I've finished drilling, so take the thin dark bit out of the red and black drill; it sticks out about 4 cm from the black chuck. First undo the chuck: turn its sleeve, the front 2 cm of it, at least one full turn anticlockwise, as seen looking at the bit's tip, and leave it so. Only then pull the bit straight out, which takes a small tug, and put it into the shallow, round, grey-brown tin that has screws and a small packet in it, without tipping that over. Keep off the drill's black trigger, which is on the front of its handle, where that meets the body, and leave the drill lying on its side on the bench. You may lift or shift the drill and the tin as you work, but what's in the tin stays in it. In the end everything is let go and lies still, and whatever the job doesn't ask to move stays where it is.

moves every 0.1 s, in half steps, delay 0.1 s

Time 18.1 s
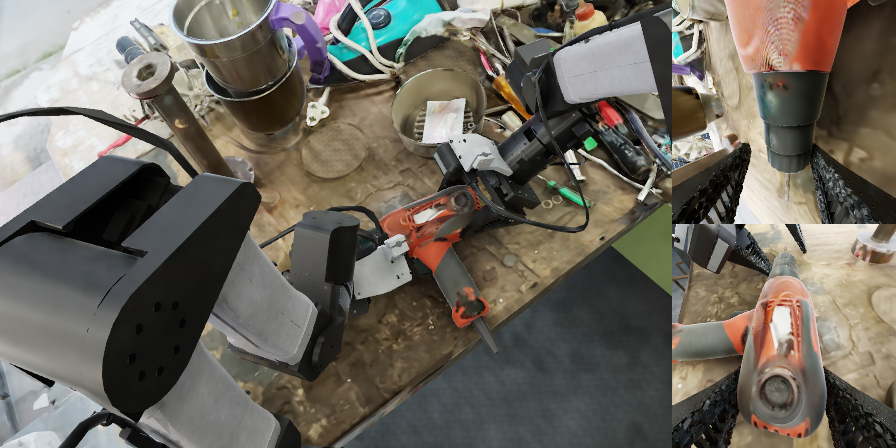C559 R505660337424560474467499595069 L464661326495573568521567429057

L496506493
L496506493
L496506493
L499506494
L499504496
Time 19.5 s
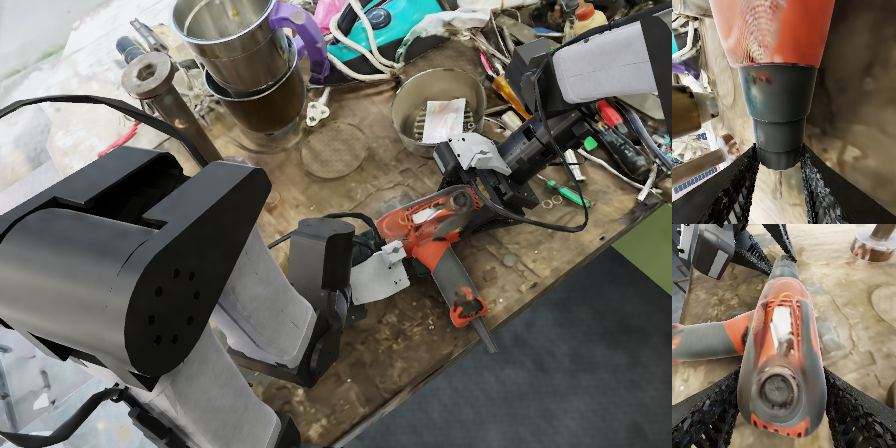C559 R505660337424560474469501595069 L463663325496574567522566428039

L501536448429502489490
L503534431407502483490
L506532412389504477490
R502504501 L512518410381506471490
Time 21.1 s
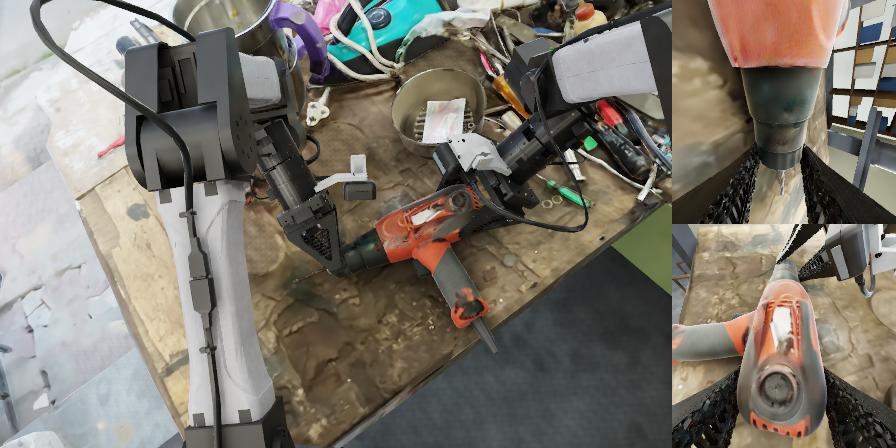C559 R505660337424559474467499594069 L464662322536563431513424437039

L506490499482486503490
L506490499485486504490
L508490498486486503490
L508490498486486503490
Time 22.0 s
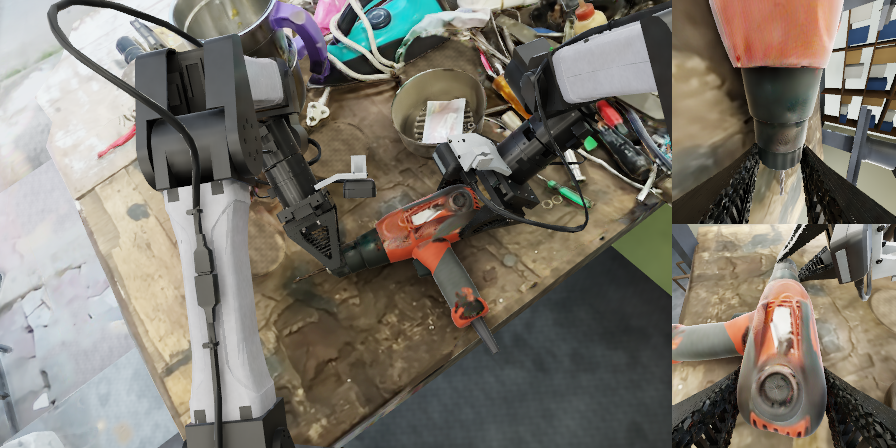C559 R505660337424559474467499594069 L464662322536559428512420441039

L506492499493488504490
L506494499495490503490
L506496499496492501490
L506498499497494503490
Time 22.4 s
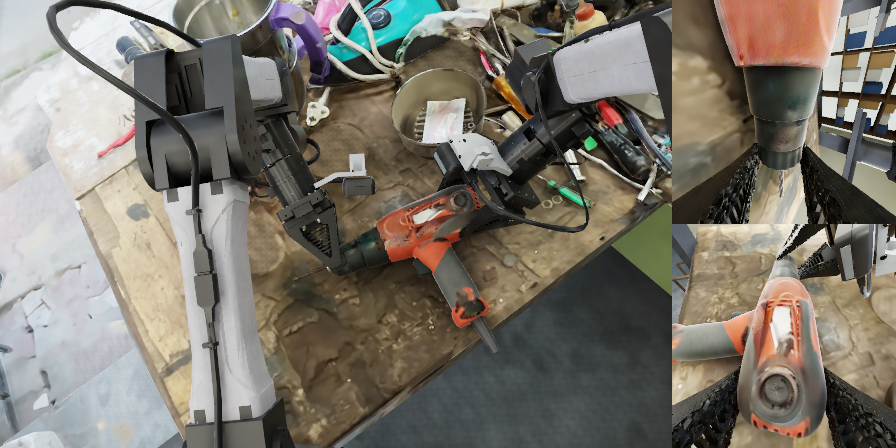C559 R505660337424559474467499595069 L464661322538558428515419443039

L504500499
L503500497
L503502497
L503504497
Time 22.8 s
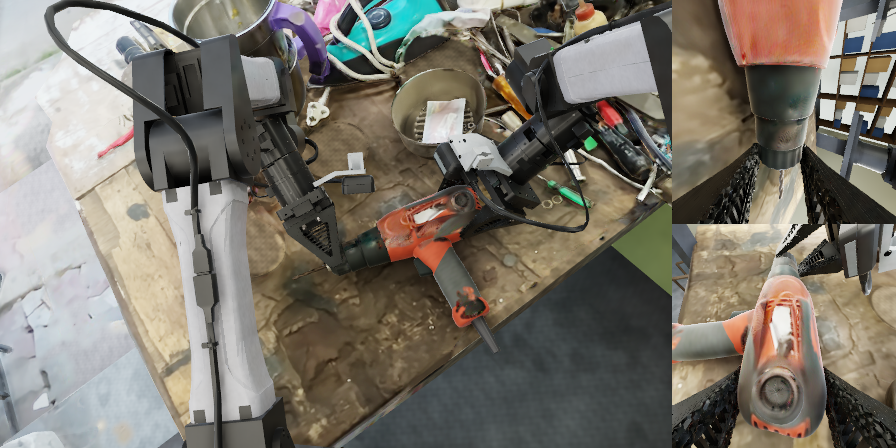C559 R505660338424560474468500595069 L464661322539557428516418444039

L503504497
L503504497
L503504497
L503504497
L501504498500502500520
L501504498500502500520
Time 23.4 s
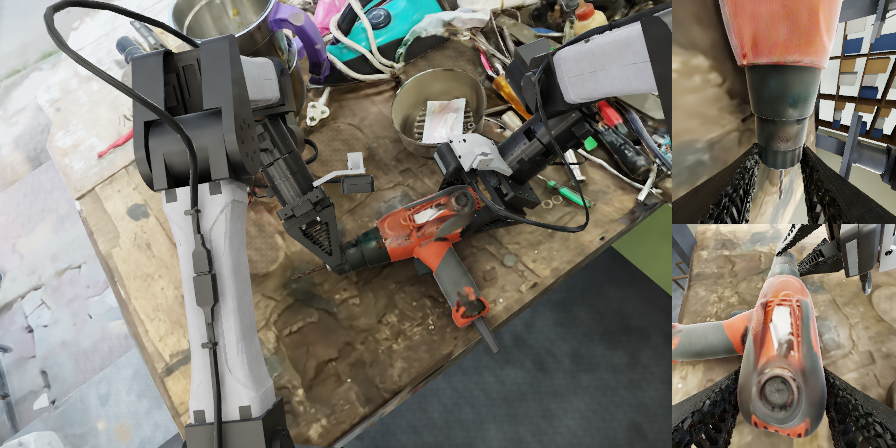C559 R505660338424560474468500595069 L464660322539557428517418445039

L501500496503508495516
L493494487506520490500
L487494491512524489500
L482496494517528487500
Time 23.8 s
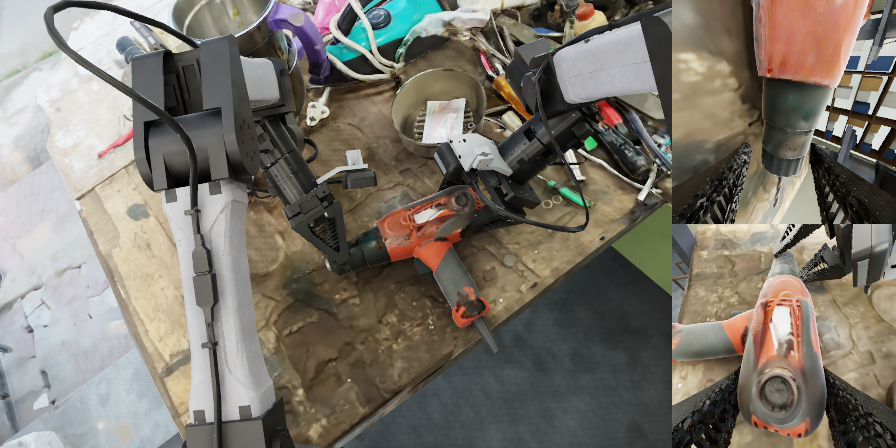C559 R505660338424560474468500595069 L466661323544557431528418450057

L469496506532530496500
L456498520547530506500
L452496545586532521500
L452496570616534534500
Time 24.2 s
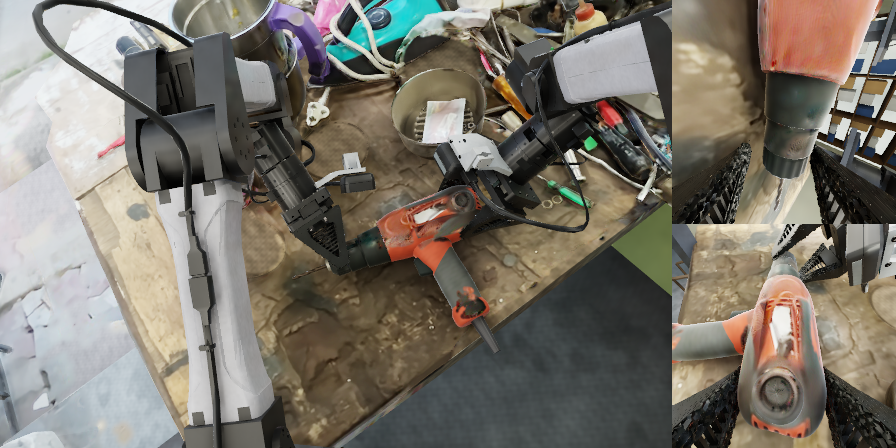C559 R505660338424560474468500595069 L465662322544562435532422447057

L456480577635534542500
L464468584642532546500
L472464575639530549500
L477460572638526553500
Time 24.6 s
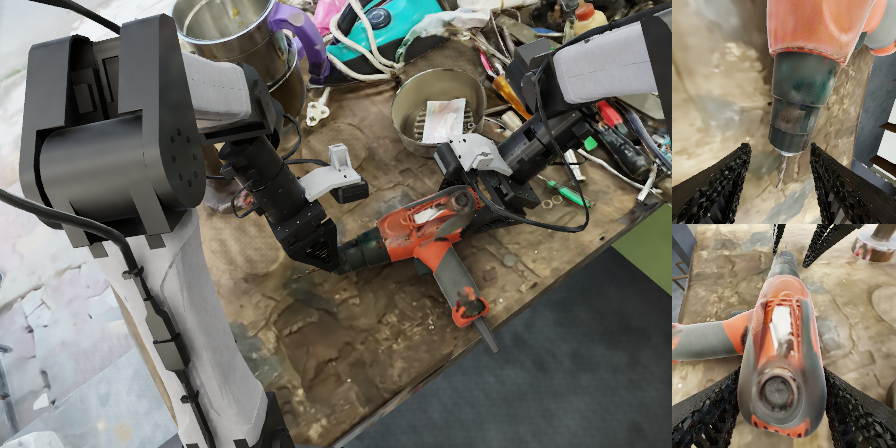C559 R505660338424560474468500595069 L462660323529592475543464417057

L478452574638522555500
L478440576639516559500
L479434578637512558500
L480426575632508555500
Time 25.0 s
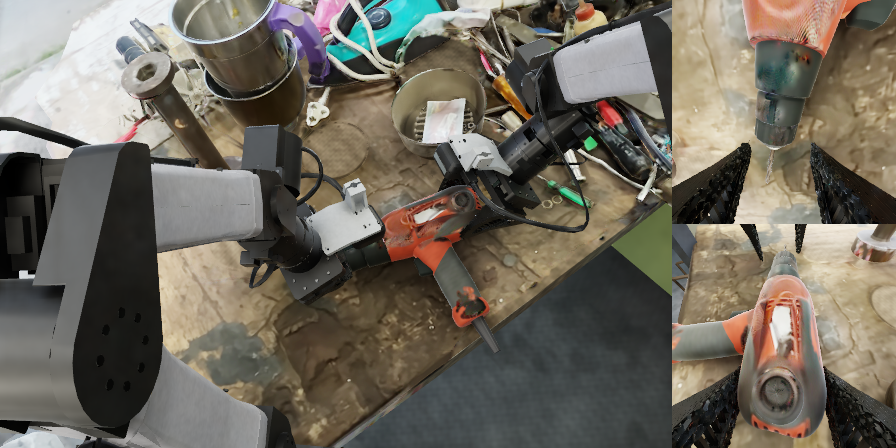C559 R505660338424560474468500595069 L462660320510596525543518412057

L483436570612508550500
L488440567596508545500
L493450570574508539500
L497464561556510533500
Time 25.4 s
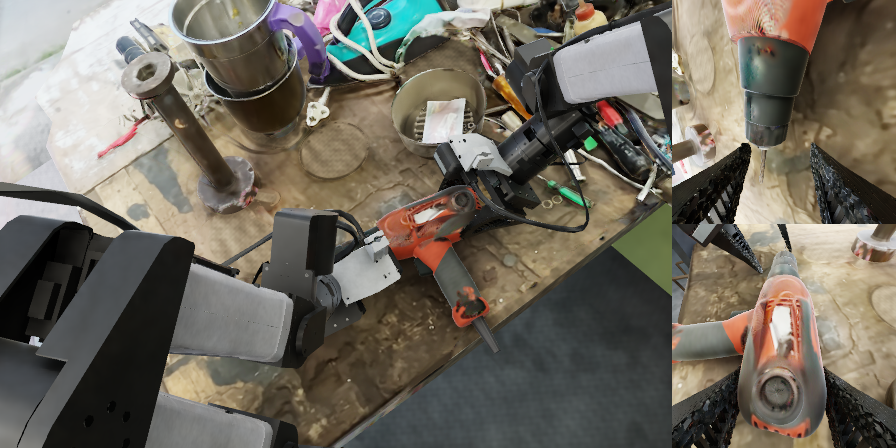C559 R505660338424560474468500595069 L462663319499582557536553423057

L500466564540510529500
L508470562529514526500
L507466552522516523500
L505468542519516524500
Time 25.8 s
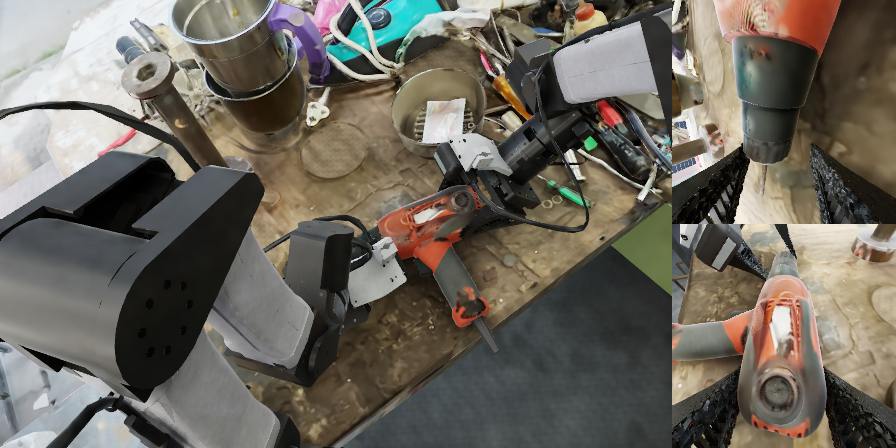C559 R505660338424560474468500595069 L463665322495577564536561430057

L500500500500500500500
L500500500500500500500
hold
L500498500501510510500
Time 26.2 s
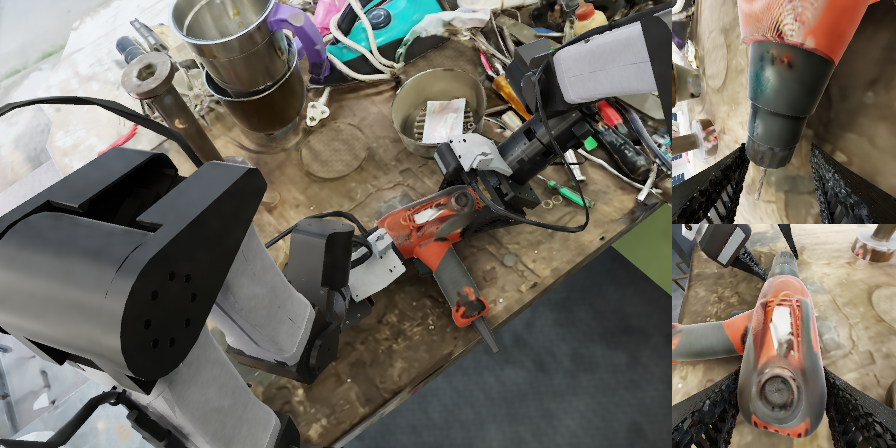C559 R505660338424560474468500595069 L463665322496577564547558433057

L500498500500516515500
L500498500500518516500
L502498501501520518500
L502498500501520518500
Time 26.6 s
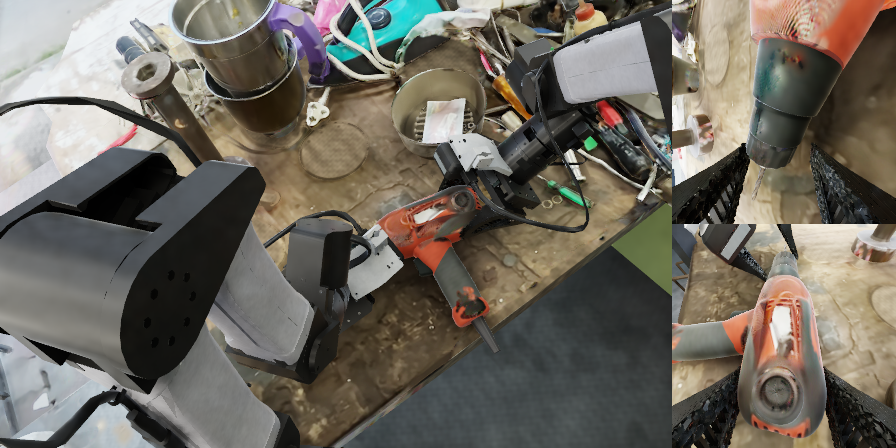C559 R505660338424560474468500595069 L463665322496577564551557435057

L502498500499520521500
L497488505499522521500
L492480508500522523500
L494468516503530528500
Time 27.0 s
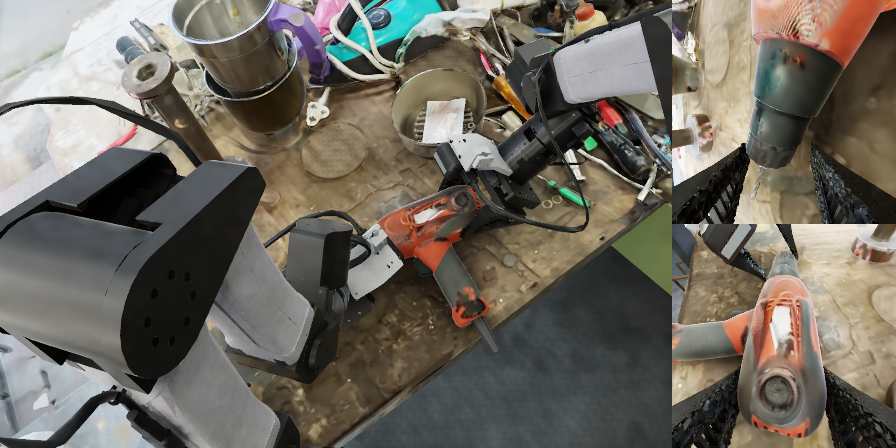C559 R505660338424560474468500595069 L463665322496577564552556435057

L493460520506536538500
L493460529511542549500
L495460538516546554500
L496466542519548557500
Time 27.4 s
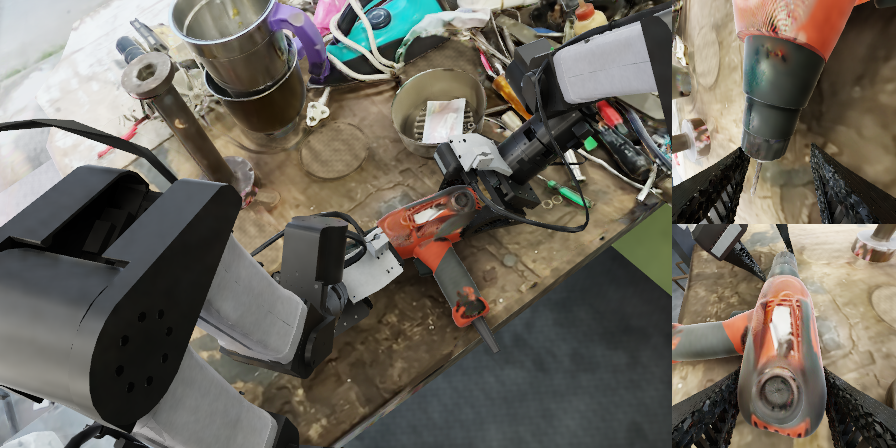C559 R505660338424560474468500595069 L463665321498580560545554429057

L497468544521548557500
L500472539521540548500
L504476532521534540500
L505476528517530535500
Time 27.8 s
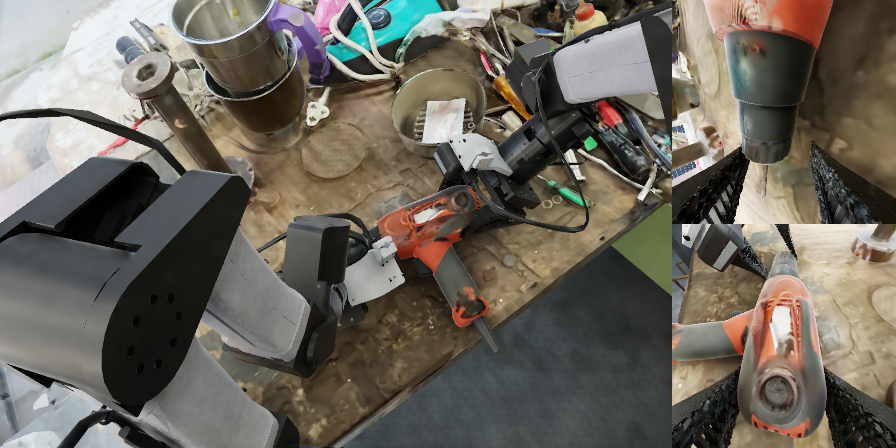C559 R505660338424560474468500595069 L462665322495579561531560426057

L502476524516526531500
L500500500500500500500
L500500500500500500500
hold
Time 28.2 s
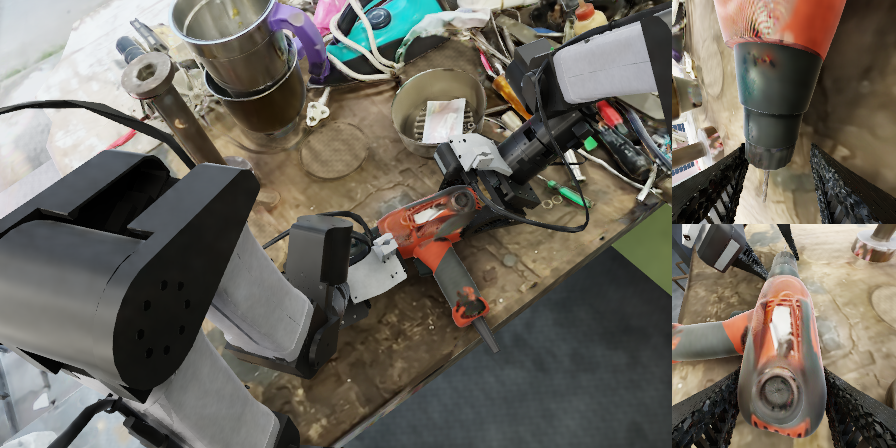C559 R505660338424560474468500595069 L463665323496578563537559429057

L502500500500510508500
L502500500500516515500
L502498500498518517500
L502498500498520517500
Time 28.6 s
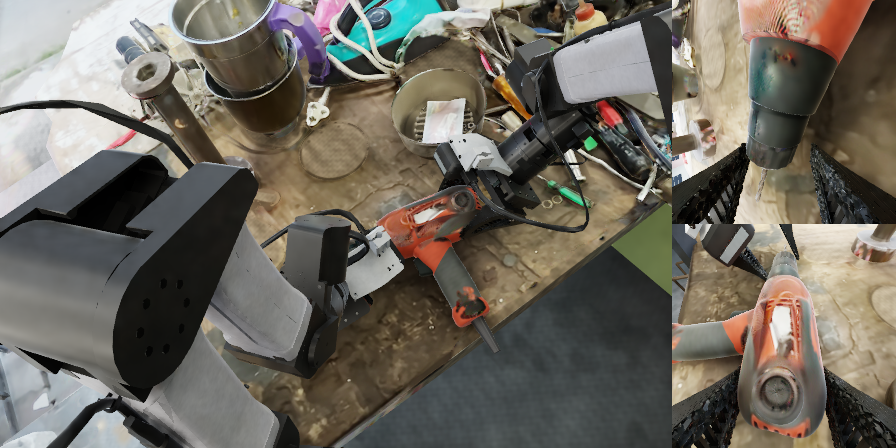C559 R505660338424560474468500595069 L463665323496578563545557432057

L502498500499520519500
L502492500501522518500
L503488497501522518500
L502480493501522518500
